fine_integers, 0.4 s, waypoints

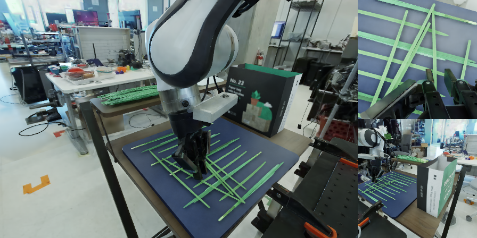R 506 180 45, -37 -9 -92, -29 96 2, 23. Camera 290 437 361, 68 -57 -46, -62 -78 4
50630,17986,4458,4081,-27161,525,2316

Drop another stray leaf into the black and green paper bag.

51159,18075,2891,3730,-27328,754,2271
